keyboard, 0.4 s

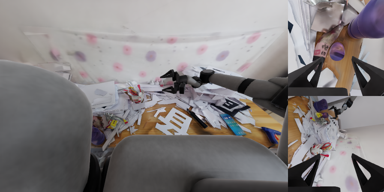R 121 306 409, -96 27 4, -26 -95 17, 89. L -398 496 237, 28 96 4, 14 -1 -99, 81. Base. Camera 588, 0 71 70, 100 -1 0

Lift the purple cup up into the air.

L> d4 w1 z2
